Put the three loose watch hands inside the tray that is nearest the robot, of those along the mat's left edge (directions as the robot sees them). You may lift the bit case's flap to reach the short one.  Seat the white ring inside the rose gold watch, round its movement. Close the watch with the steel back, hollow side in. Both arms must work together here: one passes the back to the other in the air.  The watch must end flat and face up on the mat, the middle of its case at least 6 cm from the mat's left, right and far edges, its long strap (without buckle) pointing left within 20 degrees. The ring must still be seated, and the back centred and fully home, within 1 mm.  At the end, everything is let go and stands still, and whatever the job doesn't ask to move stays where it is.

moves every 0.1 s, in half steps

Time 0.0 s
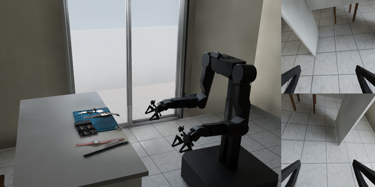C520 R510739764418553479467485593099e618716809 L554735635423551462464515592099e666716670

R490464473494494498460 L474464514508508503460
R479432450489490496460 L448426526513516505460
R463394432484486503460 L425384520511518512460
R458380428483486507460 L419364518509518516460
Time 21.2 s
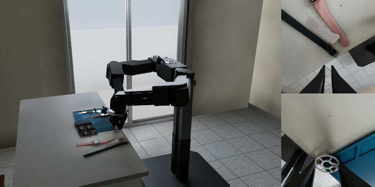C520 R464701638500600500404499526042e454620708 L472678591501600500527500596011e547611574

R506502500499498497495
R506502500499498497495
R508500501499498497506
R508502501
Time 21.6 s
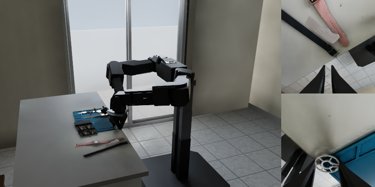C520 R464701638500600500403500526042e454620708 L472678591501600500527500596011e547611574

R508502501
R506502500
R506500500
R508500501
R508502501
R508502501
R506502500
R504500499
R504500499
R506500500
R506502500
R504500499
R504500499
R501462509501514498508
R498422516500528500500
R488428538498530499500
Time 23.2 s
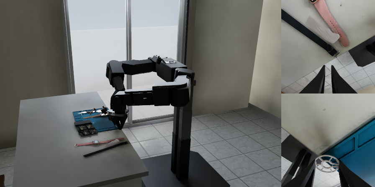C520 R464696640500600501408500538042e453618709 L472678591501600500526500596011e547611574

R468444554495530502500
R471476551498522499500
R480482550500520500500
R480484556500526500500
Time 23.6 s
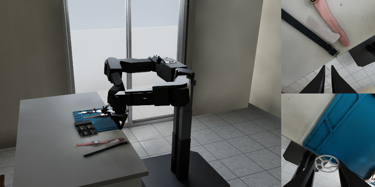C520 R459693650499600501417499556042e449615718 L472678591501600500526500596011e547611574

R484482552498520499500
R473484556498524499500
R476484560496528499500
R481486553497522497500
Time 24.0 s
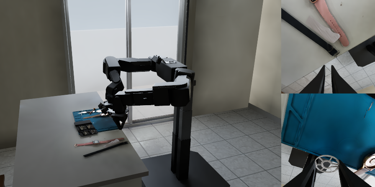C520 R453692661498600500429498570042e445616728 L472678591501600500526500596011e547611574

R482490557499522496500
R480490561499528497500
R486490552497522497500e484520558
R482492555497524497500e485522560
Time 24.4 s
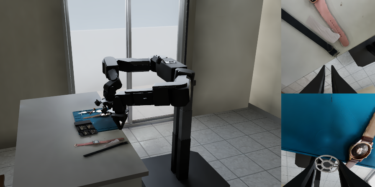C520 R448692672499600501443499582042e441618739 L472678591501600500526500596011e547611574

R484492552498524499500
R482488551498522499500
R489488530496512499500
R496490524497510497500
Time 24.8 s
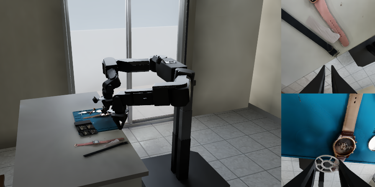C520 R445692679499600501454499589042e440621746 L472678591501600500526500596011e547611574

R495490526499512497500
R492490527499512497500
R493490525498510499500
R495490520498508499500
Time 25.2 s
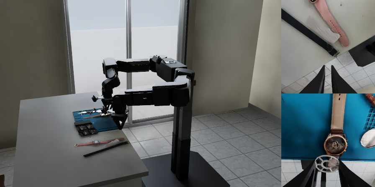C520 R443692684499600501462498592042e440622750 L472678591501600500526500596011e547611574

R498490516497506497500
R496490516497506497500
R496490518498508499500
R496490518498508499500
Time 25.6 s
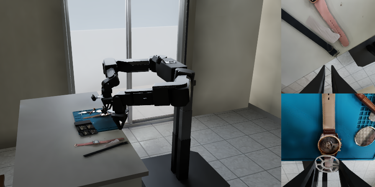C520 R442692687499600501466499594042e439623753 L472678591501600500526500596011e547611574

R501490509
R500490506
R501490503
R501490503
R501490504
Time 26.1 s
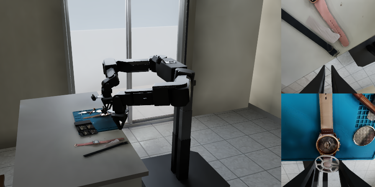C520 R441692687499600501467499594042e439624754 L472678591501600500526500596011e547611574

R501490503
R501492503
R499494502
R499494502
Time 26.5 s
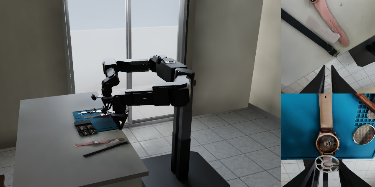C520 R442691688500600500467500594042e439624754 L472678591501600500526500596011e547611574

R497494501
hold
hold
R489502494502500494500
R480506491503500491500
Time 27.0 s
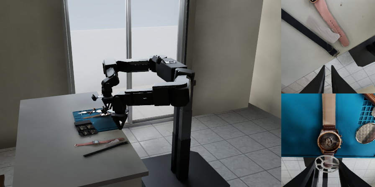C520 R443691687504600500465502594042e439623754 L472678591501600500526500596011e547611574

R465506492506504496500
R470504494
R484506492503500499500
R491508490
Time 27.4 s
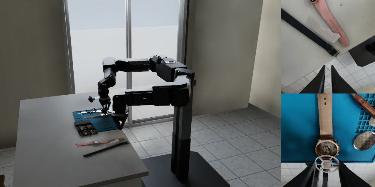C520 R438693687507600501466501594042e439622754 L472678591501600500526500596011e547611574

R487512493
R490514492503500499500
R492518493
R491514495504502499500
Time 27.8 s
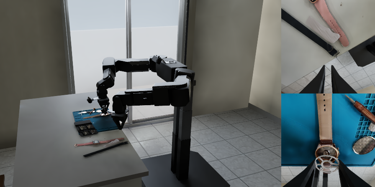C520 R437694686507600501466501594042e439622753 L472678591501600500526500596011e547611574

R497512497
R499510496
R501510496
R501510496
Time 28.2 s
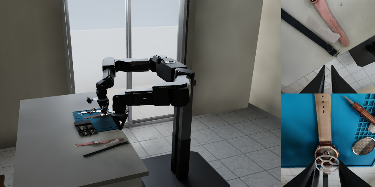C520 R436694686508600502467501594042e439622752 L472678591501600500526500596011e547611574

R501508496
R501508496
R500506500
R500504500
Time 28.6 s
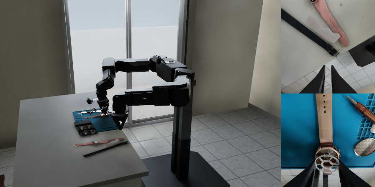C520 R436695686508600503467500594042e439623751 L472678591501600500526500596011e547611574

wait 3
R500506500
R500512500
R499516502
R498516499
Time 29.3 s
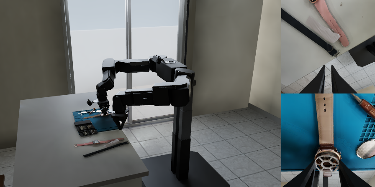C520 R437697686509600503467500594042e439624751 L472678591501600500526500596011e547611574

R498508499
R498502499
R496502499
R496502499
R496502499
R498502499
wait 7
R498496499
R497488501
R494486500
R490486499
R490490499
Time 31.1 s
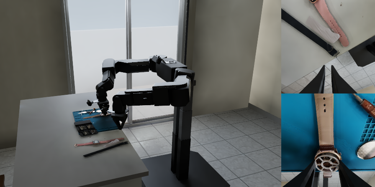C520 R437698686510599503467500594042e439625751 L472678591501600500526500596011e547611574

R492498499
R492500499
R492502499
R492502499
R492502499
R492502499
R491502501
R493502502
R493502502
R493502502
R493502502
R493502502
R493502502
R493502502
R493502502
R493502502
R493500502
R490498503
R490498503
R490498503
R490498503
R492498504
R492498504
R492498504
R492498504
R492498504
R492498504
R492498504
R492498504
R492498504
R492498504
R490496503
R490496505
R488496504
R488496504
R488496504
R488496504
R490496505
R490496505
R490496505
R490496505
R490496505
R490496505
R490496505
R488496504
R490496505
R492490504
R495484502
R495486502
R497488501
R497494501
R497498501
R496496501
R496496501
R495494502
R495494502
R495496502
R495496502
R495494502
R495494502
R495496502
R495496502
R495496502
R495496502
R495494502
R495480502
R495466502
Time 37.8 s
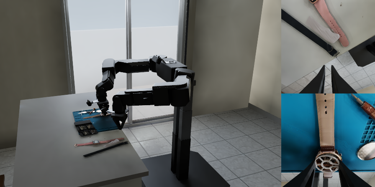C520 R436698686510599503467500594042e439624751 L472678591501600500526500596011e547611574

R497474503
R496480501
R497494501
R499500502
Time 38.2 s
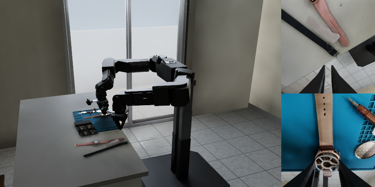C520 R436696686509600503467500594042e439623751 L472678591501600500526500596011e547611574

R501504503
R503504503
R503504503
hold
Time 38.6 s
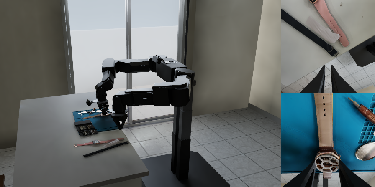C520 R436697686508600503467500594042e439624751 L472678591501600500526500596011e547611574

hold
R501496503
R501496503
hold
hold
hold
R500500500
R500502500
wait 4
R503504499
R502508501
R502506501
R502506501
R502506501
R502506501
R502506501
R502506501
R502506501
R502506501
R502504501
R502504501
R502506501
R502506501
R502506501
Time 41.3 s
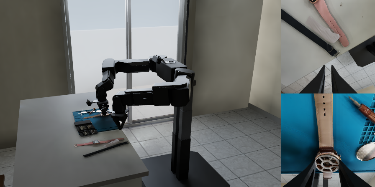C520 R436698686509600503467500594042e439625751 L472678591501600500526500596011e547611574

R502500501500500500516
R502496501500500500516
R502496501501500498510
R498494499
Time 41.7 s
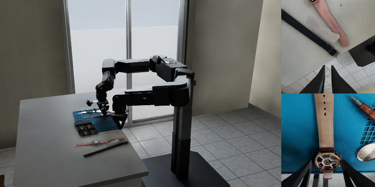C520 R436698686509600503467500594057e439625751 L472678591501600500526500596011e547611574

R496494501
R497494501
R499492502
R497492501
R496494501
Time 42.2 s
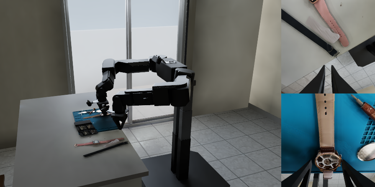C520 R436698686509600503467500594057e439624751 L472678591501600500526500596011e546611574

R497496501
R498496499
R498496499
R498496499
R498496499
R498496499
R495470507497498501505 L485504524500490500510
R493446513497498503505 L468508548500480500510
R488434517496498505500 L459514572502486501505
R491454524487492506500 L460518581503488499500
